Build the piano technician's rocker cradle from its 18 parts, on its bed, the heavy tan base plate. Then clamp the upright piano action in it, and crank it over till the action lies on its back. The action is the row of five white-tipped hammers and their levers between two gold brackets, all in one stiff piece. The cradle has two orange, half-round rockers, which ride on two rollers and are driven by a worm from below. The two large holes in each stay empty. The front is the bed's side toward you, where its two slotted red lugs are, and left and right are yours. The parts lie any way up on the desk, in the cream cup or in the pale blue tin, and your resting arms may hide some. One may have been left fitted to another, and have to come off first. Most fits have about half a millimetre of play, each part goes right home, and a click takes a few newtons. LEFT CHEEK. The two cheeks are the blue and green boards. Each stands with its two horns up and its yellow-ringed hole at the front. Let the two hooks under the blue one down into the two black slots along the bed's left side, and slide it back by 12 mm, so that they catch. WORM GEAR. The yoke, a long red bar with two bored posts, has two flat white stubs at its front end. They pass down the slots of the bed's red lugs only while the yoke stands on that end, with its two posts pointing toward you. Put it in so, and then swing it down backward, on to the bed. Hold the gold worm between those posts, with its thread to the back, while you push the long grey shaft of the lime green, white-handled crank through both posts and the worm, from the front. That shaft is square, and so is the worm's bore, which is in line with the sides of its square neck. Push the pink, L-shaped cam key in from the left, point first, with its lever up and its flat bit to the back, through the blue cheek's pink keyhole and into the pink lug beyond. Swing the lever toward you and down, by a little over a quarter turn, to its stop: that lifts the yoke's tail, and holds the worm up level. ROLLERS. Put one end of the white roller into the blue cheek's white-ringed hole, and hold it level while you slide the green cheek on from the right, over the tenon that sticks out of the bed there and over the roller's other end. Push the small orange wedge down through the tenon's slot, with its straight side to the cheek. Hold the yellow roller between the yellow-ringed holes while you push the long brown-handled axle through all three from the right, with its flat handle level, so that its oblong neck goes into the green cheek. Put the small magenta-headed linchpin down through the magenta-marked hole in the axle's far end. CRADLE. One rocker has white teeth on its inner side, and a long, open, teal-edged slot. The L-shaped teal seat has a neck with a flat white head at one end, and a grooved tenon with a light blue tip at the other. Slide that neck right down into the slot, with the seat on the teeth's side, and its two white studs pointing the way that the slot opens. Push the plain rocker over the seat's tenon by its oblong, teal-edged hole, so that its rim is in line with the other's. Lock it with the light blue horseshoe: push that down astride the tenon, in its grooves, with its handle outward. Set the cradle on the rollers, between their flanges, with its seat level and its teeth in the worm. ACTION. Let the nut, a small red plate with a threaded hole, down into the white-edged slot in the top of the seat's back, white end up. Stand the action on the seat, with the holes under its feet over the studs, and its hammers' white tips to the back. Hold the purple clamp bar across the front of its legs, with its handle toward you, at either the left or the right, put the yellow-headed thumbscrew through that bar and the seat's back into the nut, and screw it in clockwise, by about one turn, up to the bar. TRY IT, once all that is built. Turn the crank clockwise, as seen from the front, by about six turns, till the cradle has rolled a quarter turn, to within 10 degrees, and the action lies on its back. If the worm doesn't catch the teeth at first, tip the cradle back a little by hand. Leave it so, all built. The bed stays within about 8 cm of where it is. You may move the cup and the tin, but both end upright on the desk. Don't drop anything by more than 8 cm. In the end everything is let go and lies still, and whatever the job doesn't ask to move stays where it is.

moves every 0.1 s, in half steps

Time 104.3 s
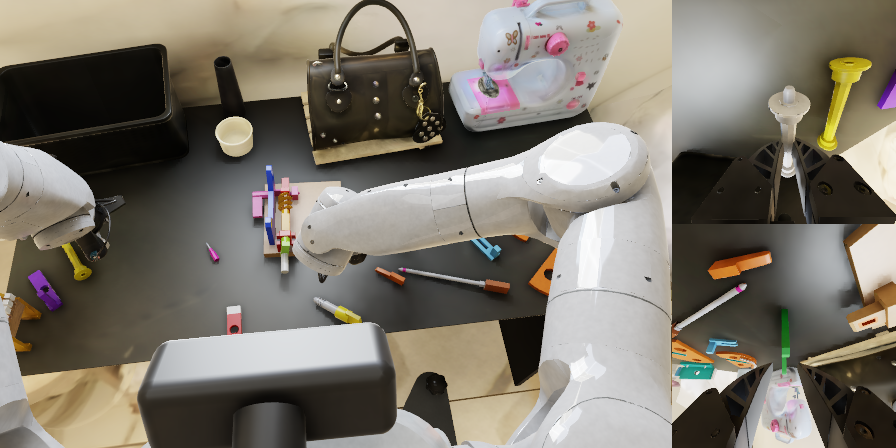C559 R532691370545571554424499565031e567605321 L387705372474587543414500448014e420577308

R515524517e490494503
R523534523e490496503
R526534532
R526538532
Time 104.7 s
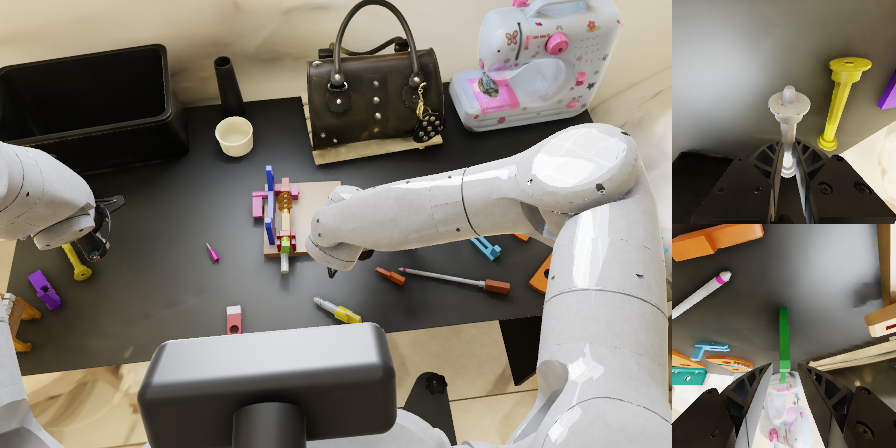C559 R535698375545571555423499564031e566606321 L387705372474587543414500448014e420577308

R526538528
R527536526
R521530521e494508502
R517524515e492504502
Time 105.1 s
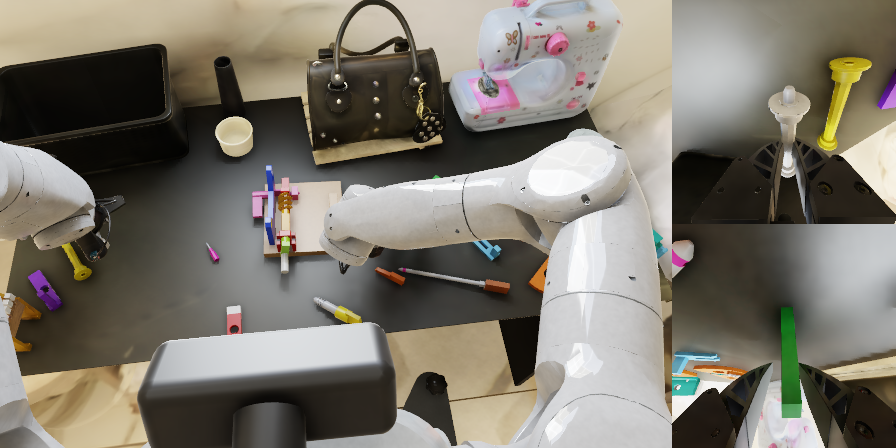C559 R540705380545571554424499565031e566610321 L387705372474587543414500448014e420577308

R509512513
R506510506
R502506502
R500504502
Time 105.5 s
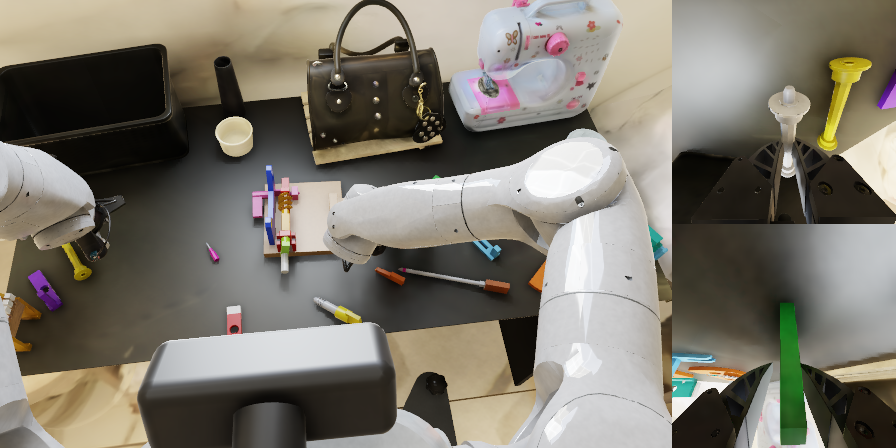C559 R541706381546570554424499565031e566610321 L387705372474587543414500448014e420577308

R500502500500500500469
R500502500500500500469
R498502500500500500484
R498502500500500500491
